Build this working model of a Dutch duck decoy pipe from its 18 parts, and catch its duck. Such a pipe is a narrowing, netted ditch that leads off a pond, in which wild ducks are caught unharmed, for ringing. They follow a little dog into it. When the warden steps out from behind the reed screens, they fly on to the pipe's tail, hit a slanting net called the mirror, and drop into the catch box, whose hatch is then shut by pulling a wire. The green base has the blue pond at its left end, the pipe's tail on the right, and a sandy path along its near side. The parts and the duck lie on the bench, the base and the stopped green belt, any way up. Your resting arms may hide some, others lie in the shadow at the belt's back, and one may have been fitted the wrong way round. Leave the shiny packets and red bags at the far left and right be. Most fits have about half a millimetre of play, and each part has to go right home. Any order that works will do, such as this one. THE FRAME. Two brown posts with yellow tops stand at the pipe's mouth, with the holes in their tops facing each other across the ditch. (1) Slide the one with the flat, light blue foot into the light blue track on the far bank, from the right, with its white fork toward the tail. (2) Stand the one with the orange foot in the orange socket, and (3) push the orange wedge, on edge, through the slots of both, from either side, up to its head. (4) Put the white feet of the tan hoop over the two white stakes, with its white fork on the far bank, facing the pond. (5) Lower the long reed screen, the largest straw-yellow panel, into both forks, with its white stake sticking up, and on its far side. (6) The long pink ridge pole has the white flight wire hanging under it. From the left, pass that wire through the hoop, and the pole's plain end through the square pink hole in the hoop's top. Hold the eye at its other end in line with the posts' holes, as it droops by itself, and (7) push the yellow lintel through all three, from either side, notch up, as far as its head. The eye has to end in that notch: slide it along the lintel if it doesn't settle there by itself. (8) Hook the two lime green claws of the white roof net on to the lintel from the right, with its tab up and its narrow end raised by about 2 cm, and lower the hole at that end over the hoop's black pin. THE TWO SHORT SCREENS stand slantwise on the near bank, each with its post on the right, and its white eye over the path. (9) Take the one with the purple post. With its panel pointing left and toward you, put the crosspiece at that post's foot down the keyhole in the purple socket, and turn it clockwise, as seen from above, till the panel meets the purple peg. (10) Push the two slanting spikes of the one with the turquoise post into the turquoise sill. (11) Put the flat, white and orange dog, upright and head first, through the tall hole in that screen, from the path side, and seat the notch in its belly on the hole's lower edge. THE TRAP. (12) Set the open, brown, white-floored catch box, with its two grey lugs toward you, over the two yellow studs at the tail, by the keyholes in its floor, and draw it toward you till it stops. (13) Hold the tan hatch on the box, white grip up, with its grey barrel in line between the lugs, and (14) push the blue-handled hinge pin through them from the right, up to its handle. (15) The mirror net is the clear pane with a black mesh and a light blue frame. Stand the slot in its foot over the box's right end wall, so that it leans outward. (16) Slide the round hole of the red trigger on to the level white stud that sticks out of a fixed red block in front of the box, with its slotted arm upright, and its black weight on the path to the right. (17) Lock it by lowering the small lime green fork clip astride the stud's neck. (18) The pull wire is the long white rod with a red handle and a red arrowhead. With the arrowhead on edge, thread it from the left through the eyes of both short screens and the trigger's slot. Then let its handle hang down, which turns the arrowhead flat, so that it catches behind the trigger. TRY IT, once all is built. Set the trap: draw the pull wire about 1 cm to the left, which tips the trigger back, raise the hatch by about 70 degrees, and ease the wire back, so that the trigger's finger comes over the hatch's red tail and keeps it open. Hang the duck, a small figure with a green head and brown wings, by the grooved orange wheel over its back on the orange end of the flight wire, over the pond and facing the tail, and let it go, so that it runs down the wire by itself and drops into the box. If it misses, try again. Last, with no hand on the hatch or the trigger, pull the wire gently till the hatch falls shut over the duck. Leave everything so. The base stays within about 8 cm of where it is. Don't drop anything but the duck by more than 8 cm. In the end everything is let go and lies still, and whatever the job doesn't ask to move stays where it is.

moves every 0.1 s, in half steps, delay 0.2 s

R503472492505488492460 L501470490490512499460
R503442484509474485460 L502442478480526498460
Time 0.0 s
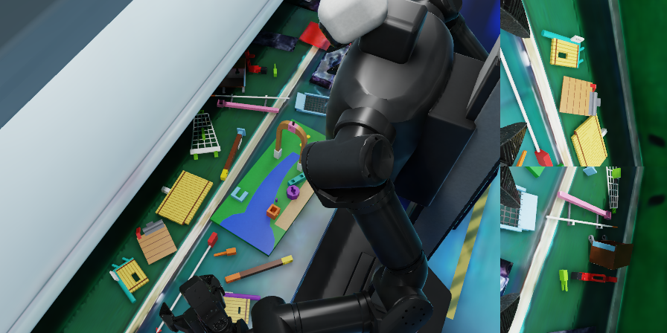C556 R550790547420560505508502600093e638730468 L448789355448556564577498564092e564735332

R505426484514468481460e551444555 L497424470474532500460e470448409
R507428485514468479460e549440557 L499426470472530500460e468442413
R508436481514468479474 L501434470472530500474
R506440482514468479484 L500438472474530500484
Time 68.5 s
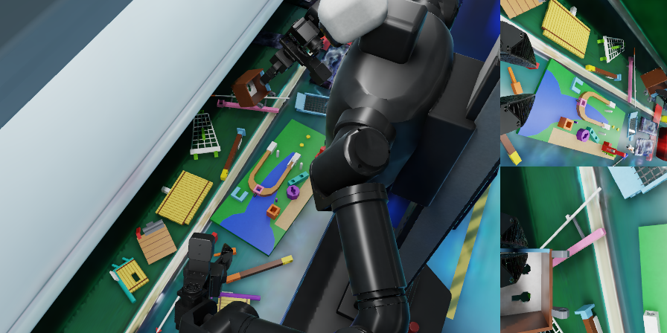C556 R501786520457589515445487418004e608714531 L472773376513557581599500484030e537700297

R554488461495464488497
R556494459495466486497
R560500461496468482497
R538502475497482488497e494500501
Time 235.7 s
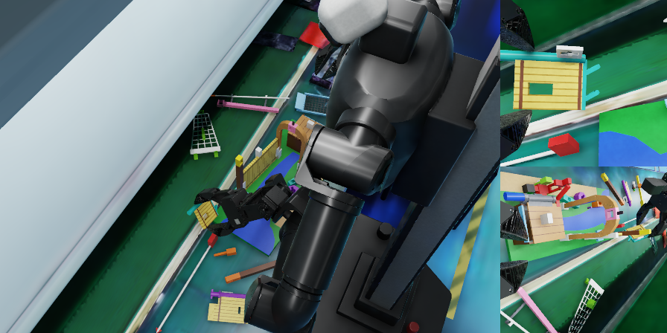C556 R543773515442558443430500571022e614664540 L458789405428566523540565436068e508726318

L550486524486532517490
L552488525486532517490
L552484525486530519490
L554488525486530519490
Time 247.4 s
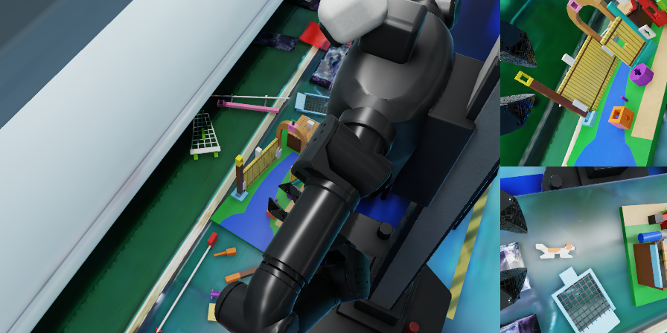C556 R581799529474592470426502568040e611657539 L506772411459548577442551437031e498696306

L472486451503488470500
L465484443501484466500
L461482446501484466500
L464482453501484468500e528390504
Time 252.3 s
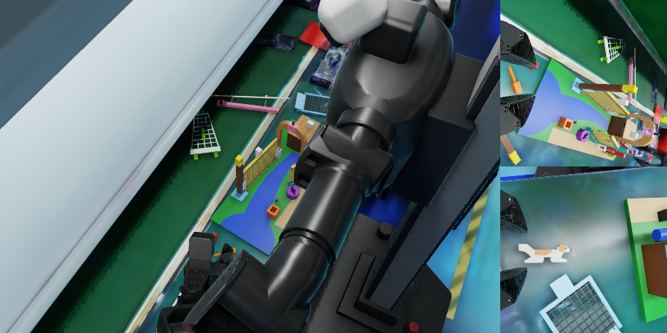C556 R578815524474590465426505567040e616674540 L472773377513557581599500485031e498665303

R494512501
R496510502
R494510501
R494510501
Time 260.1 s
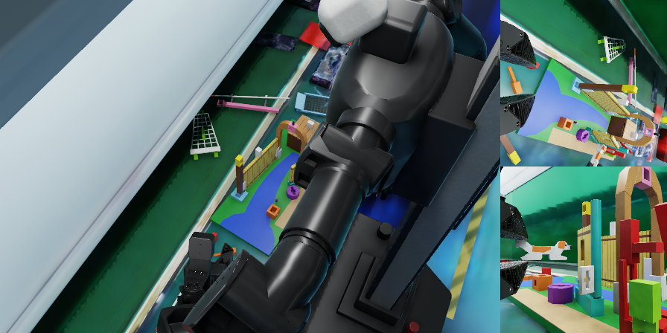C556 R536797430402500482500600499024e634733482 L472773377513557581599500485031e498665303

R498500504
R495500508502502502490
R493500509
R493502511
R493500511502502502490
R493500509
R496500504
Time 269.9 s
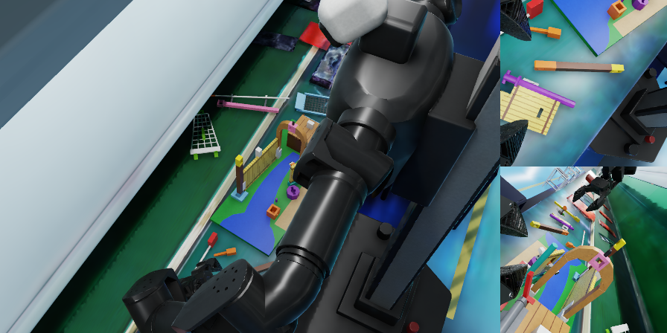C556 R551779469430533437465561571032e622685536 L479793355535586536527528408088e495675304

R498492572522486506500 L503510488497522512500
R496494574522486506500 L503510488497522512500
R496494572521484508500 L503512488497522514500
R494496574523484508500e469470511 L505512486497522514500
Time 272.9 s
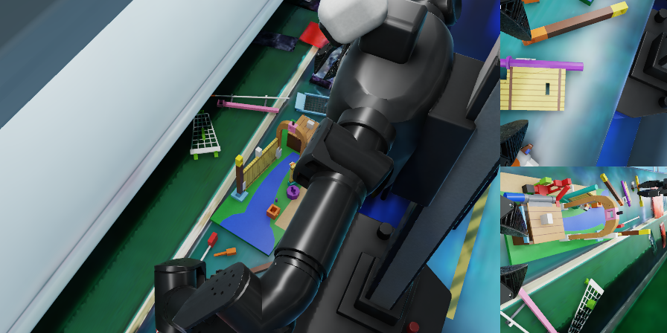C556 R543773515442557442430500571032e608663542 L481807350527594521492524403088e494679304

L506528503
L506522503
L504514500
L502512500
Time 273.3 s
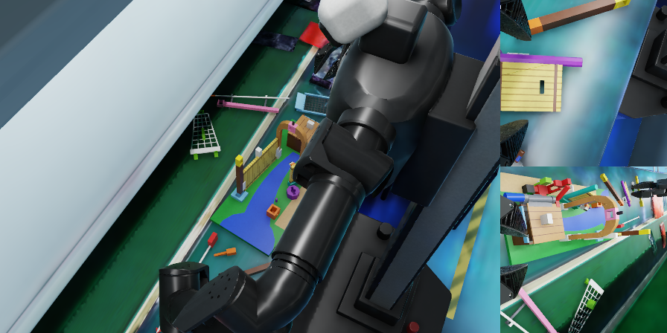C556 R543773515442557442430501571032e608663542 L482813351527594521492524403088e494684305

L502512500
L504512500
L504514500
L502514500
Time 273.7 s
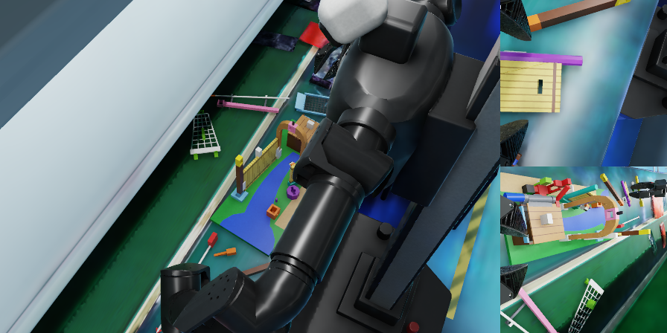C556 R543773515442557442430501571032e608663542 L482816351527594521492524403088e493686306

L502512500
L502506500
L502504500
L502502500500500500484
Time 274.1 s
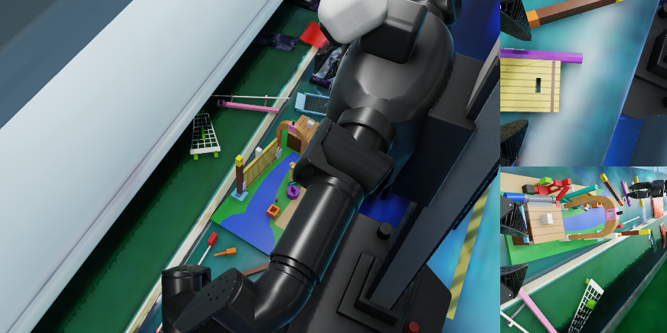C556 R543773515442557442430501571032e608663542 L482818351527594521492524403088e493687306

L502502500500500500484
L502502500500500500487
L502502500500500498495
hold
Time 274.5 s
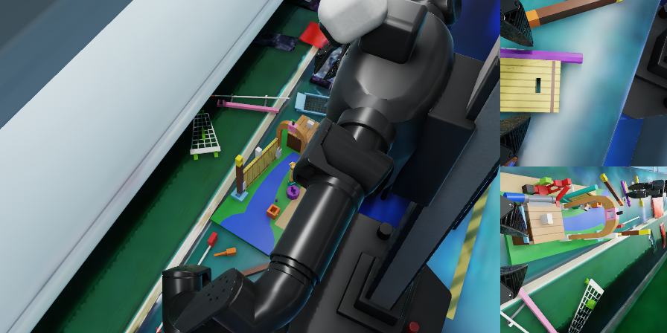C556 R543773515442557442430501571032e608663542 L482818351527594521492524403075e493687306

hold
hold
L498498500500500500488
L498498500500500500488
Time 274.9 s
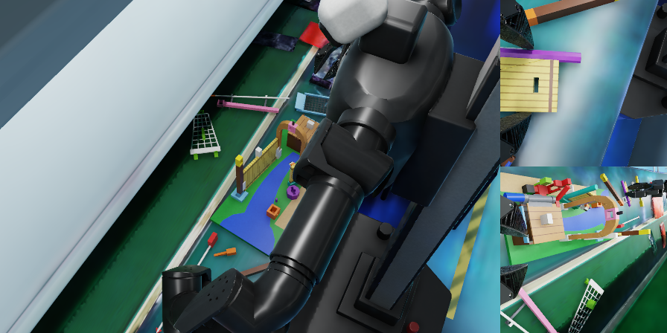C556 R543773515442557442430501571032e608663542 L483818351528594521492524403072e493688306

L500500500500500500489
L500500500500500500489
L500500500500500500489
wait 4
R493494489487504493500 L505472510504502500490
R488488479473508488500 L508444519508502501490
R486486477471508487500 L512444541516502503490
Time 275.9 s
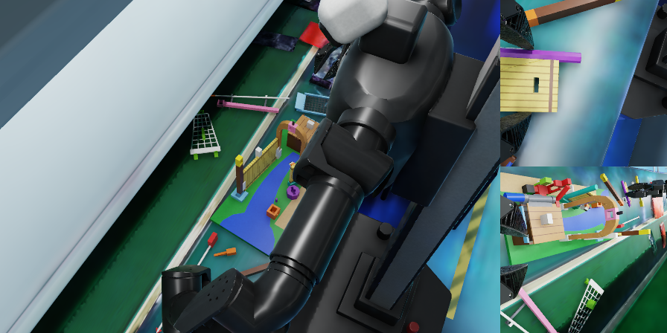C556 R543773515442557442430503572032e608663542 L483817352528593522492525403072e493687306

R490490479477508490500 L519460556522502504490
R488490481479508490500 L529468563524504502490
R493492485484504495500 L523482536514504499490
R491490487486504495500 L519480540516502501490
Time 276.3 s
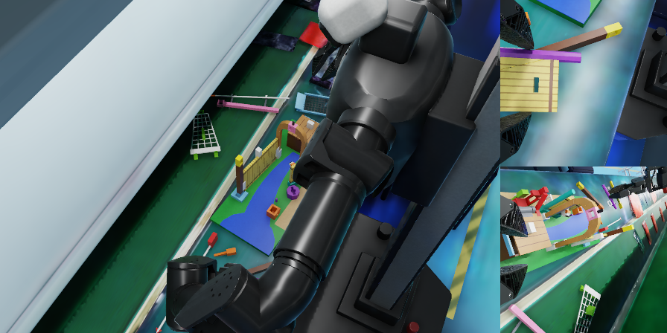C556 R541771511443551435436522573032e607664542 L485808361526591533491536407072e495680304

R489490485481506490500 L519474554522500502490
R488488481479506490500 L524468564524502502490
R491492485486504495500 L519482540514502501490
R493492485486506495500 L516480542514500501490
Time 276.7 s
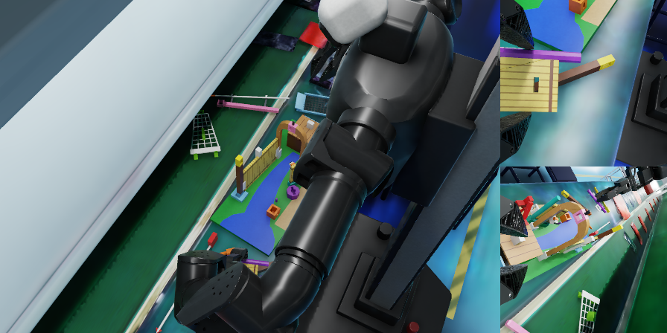C556 R540769508444546431440535572032e607664542 L488803371525586545489549414072e495677304

R489490483481508492500 L513474553520498504490
R490488479477506490500 L518468566524500504490
R491492487486504495500 L517480540514500501490
R491492487486504495500 L514478541516498501490
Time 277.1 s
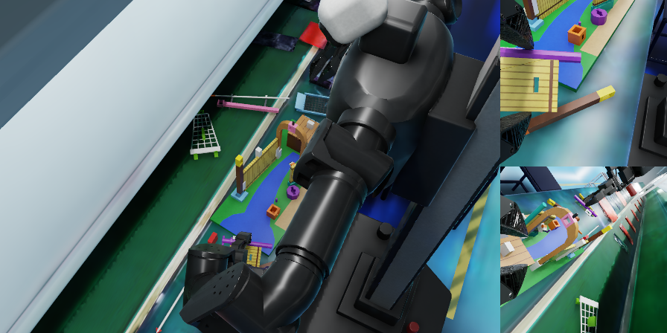C556 R538767505443541429446547570032e607665542 L490798382523579556488560421072e496676303

R489490483481506490500 L511472555520496504490
R488488479479508490500 L516466566522498504490
R491490485486506495500 L514478543516500501490
R493492485485504493500 L514476543516498503490
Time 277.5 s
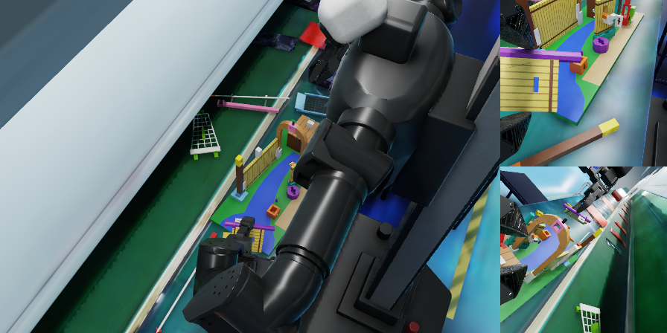C556 R537766502443536426452558566032e607666542 L492792392520572566488569429072e496676303

R491490483481506490500 L511470553520494506490
R488486481479508490500 L516462564524496504490
R491490485486504495500 L514476541514498503490
R491492485486504495500 L512472543514496503490
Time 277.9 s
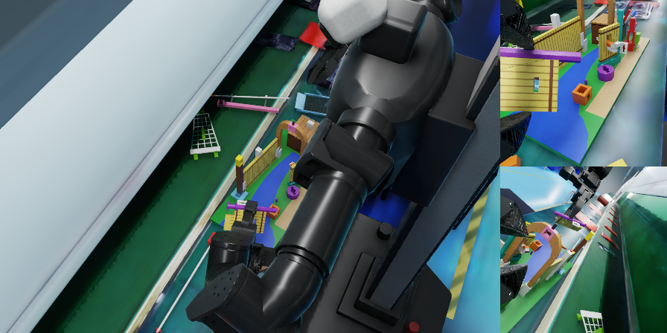C556 R535764499442531425459568560032e607667543 L493786403515563576486577438072e496677303

R489490483481506490500 L511464553520494506490
R490488479477508490500 L515458562523494508490
R491490487486506495500 L515472539514496503490
R493492485487506493500 L515470539514496503490
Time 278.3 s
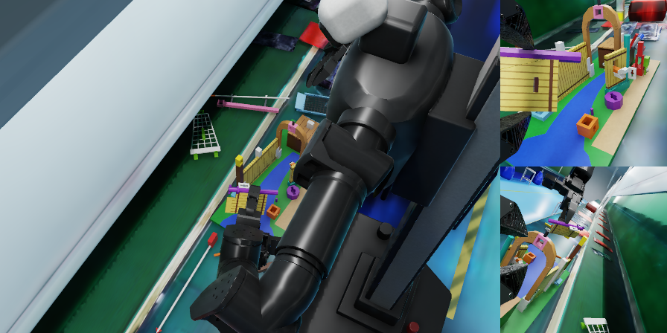C556 R534763495441526424466578553032e607668543 L493780413509554584484584448072e496678303

R492490481481506490500 L508460551519492508490
R490488477477508490500 L515452560523492508490
R488486479477508490500 L515452558523492510490
R488486477477508488500 L513448557523490512490
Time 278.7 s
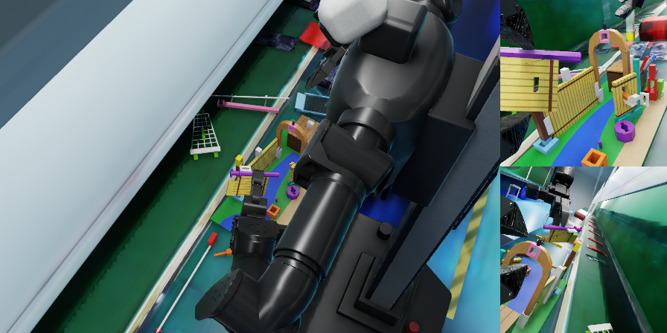C556 R533761492439520423473586544032e608670542 L494773422502544590482589457072e496682304

R488488481479508490500 L514454551519490510490
R490488477477508488500 L512454549521490512490
R488488475473510486500 L510448551523488514490
R490490481479508490500 L511460539517490510490
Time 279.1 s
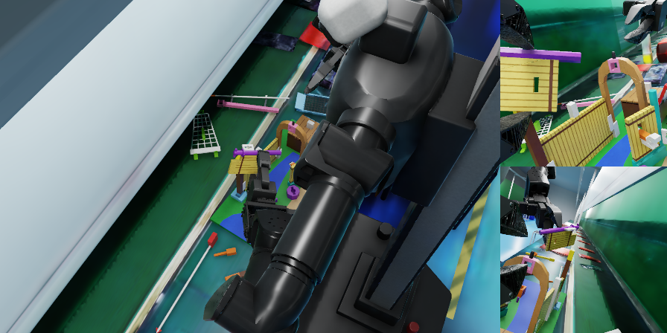C556 R531759488436514424483594531032e610673542 L495763433492530595475592469072e496689305

R490490479477510488500 L509460537519490514490e523562508
R488488475471512483500 L502456542522486520490e535580513
R489486469467512483500 L494458542524482522490
R487486471469512483500 L493464538522482524490
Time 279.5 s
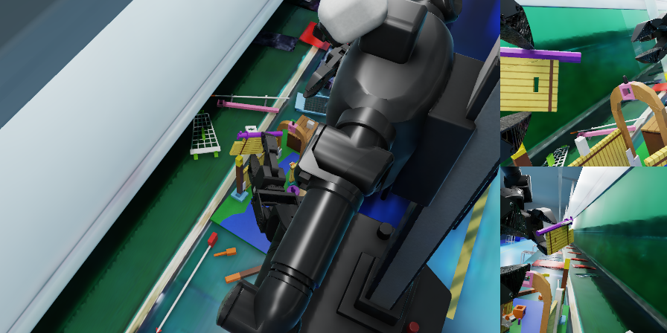C556 R529757483432507427495599514032e612676541 L495754442482514597466592480072e499701307

R487486471469514483500 L496484522513490515490
R489486471467514483500 L501498506
R491488469468514481500
R489488471468514481500
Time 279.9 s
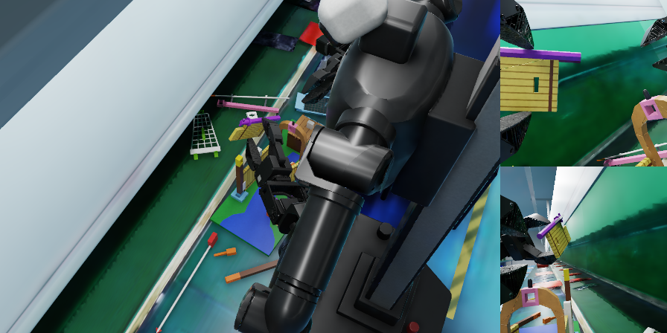C556 R527754477427501432508599492032e616682539 L494748448472500596455588487072e504714311

R492488471468512481500
R492490473468514481500
R492492473468514481500
R493492469468514481500
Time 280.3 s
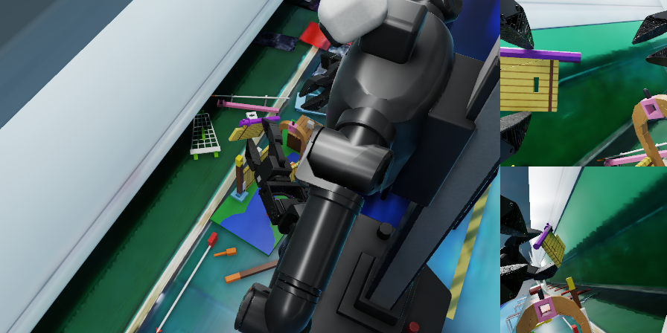C556 R525752471420496440520593468032e620687537 L494748448472499596455588487072e504714311

R492490471468514481500
R492490473468514481500
R492492473468514481500
R494492475468516481500
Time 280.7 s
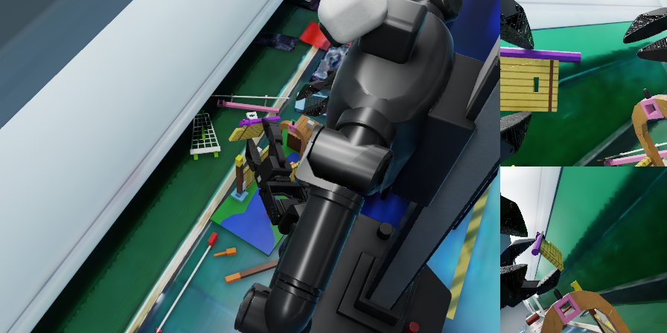C556 R523750465414495449527580446032e624691534 L494748447472499596455588488072e504714311

R497494484481510488500
R497496486483508490500
R493496489481510488500
R495496486481510488500
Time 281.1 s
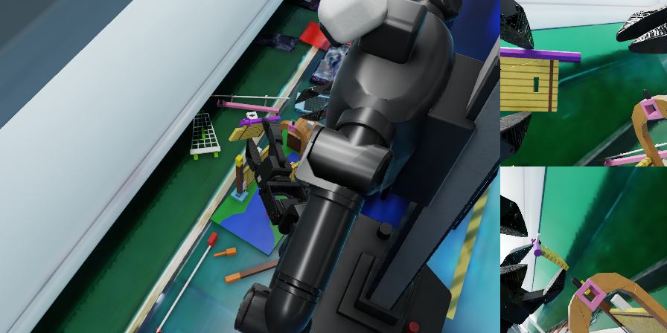C556 R522749461410496457530566431032e627694531 L494748447472499596455588488072e504714311

R497498492489506493500
R499498494490504495500
R497498494489506493500
R497498492487508491500e518510483
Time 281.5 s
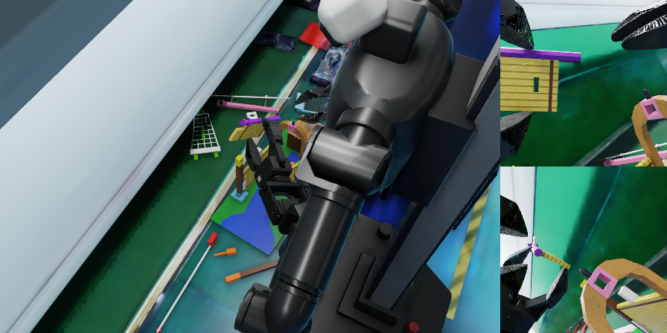C556 R521748459408497462530556423032e629696529 L494748447472499596455588488072e504714311

R497498490487508491500e520512482
R495496493487508493500
R496498498492504497500
hold
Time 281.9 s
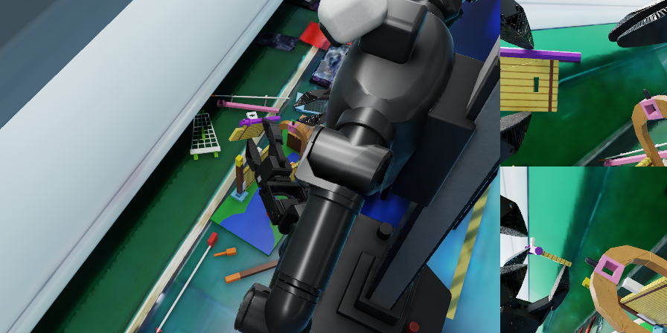C556 R520747457406499466529548417032e631698527 L494748447472499596455588488072e504714311

hold
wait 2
R477500492
R459500482502502500500
R461492487
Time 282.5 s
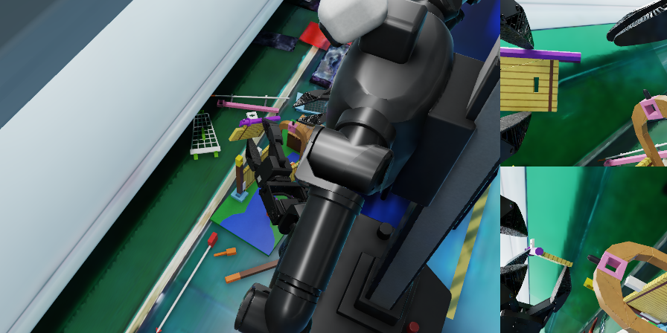C556 R519747456406499467529546416032e632700525 L494748447472499596455588488072e504714311

R469492489
R471496491
R472496494
R484496497e508518479
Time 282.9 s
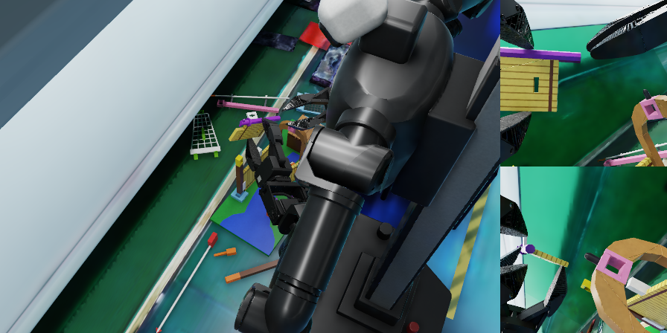C556 R512747454405500468529547416032e634706520 L494748447472499596455588488072e504714311

R486496497e510516479
R486498499
R486498499
R488498499
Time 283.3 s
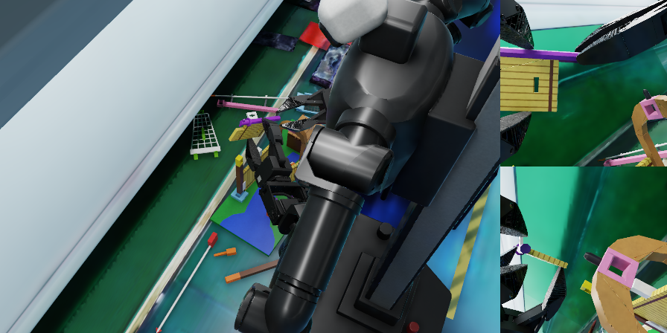C556 R509747452405499468528546416032e635710516 L494748447472499596455588488072e504714311

R488498497
R488498497
R488498497
R494498497e507510485
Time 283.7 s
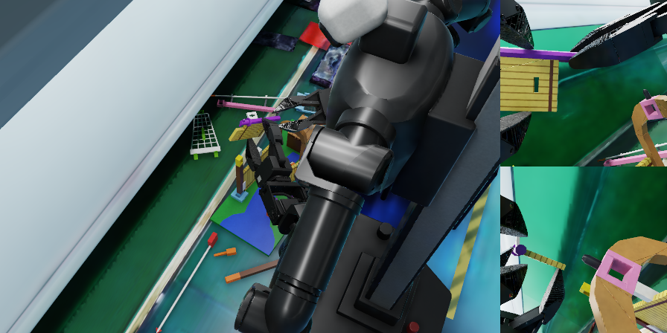C556 R506747452405499468528546416032e635713514 L494748447472499596455588488072e504714311

Re507504487
R500500502500502500481
R500500502500500500481
R500500502500500500485
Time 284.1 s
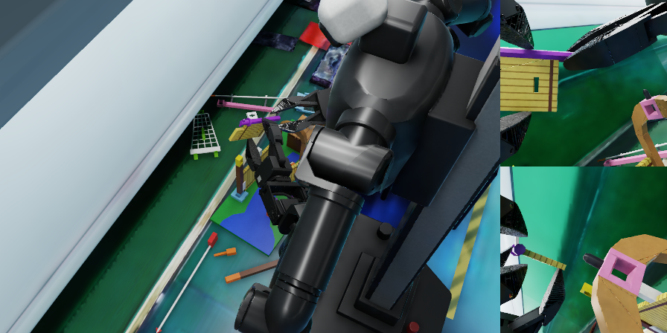C556 R505747451405499468528546416030e635714513 L494748447472499596455588488072e504714311

R500500502500500500494
hold
hold
hold
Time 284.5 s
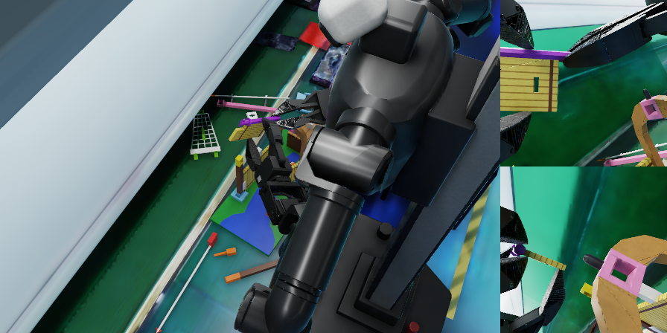C556 R505747451405499468528546416014e636714513 L494748447472499596455588488072e504714311

hold
R500500500500500500487
R500500500500500500487
R500500500500500500490
R500500500500500500490
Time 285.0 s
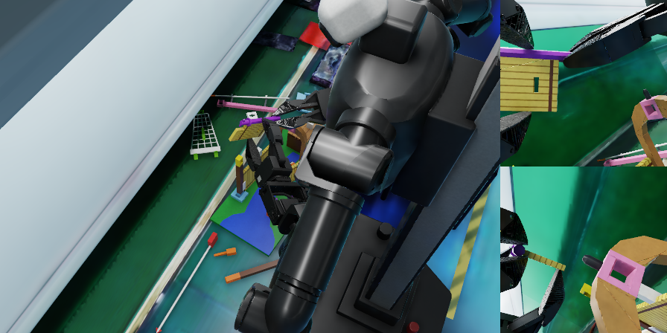C556 R505747452405499468528546416012e636714513 L494748447472499596455588488072e504714311

R500500500500500500490
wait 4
L500500500500500500514
L500500500500500500508
L500500500500500500506
hold
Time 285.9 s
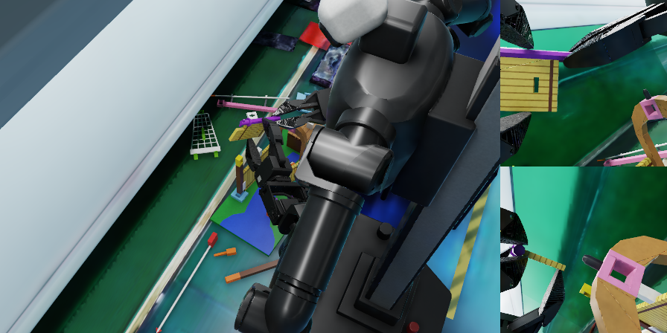C556 R505747452405499468528546416012e636714513 L494748447472499596455588488076e504714311

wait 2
L503500484
L508500473
L511504471
L508502483
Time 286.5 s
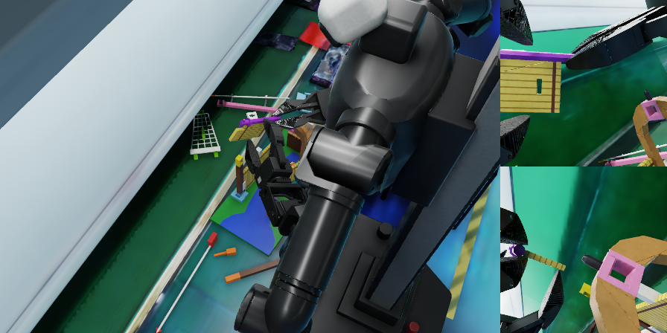C556 R505747452405499468528546416012e636714513 L494747446472499596455588488079e504713310

L505502486
L505500486
L505502484
L503502486
